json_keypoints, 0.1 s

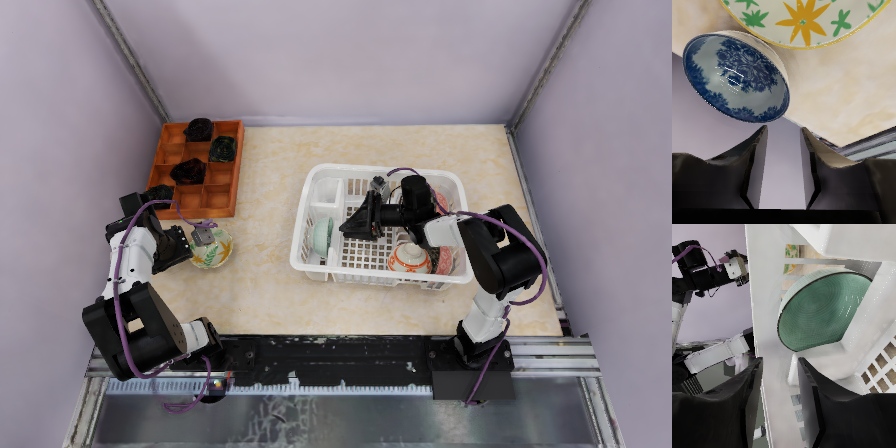R 284 -18 134, 14 97 -22, 4 -23 -97, 34. L 213 447 98, 23 13 -97, -84 -47 -26, 31. Camera -154 -17 947, 48 3 -87, 0 -100 -3
{"right": {"points": [267.8, -133.8, 160.9, 283.1, -11.8, 160.6, 285.5, -24.1, 108.3]}, "left": {"points": [185.8, 431.1, 214.3, 191.6, 434.5, 91.8, 234.2, 458.5, 105.0]}}

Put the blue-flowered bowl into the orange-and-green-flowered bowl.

{"right": {"points": [267.8, -133.8, 160.9, 283.1, -11.8, 160.5, 285.4, -24.1, 108.1]}, "left": {"points": [187.1, 431.5, 202.5, 192.3, 434.6, 79.9, 235.3, 459.0, 93.0]}}
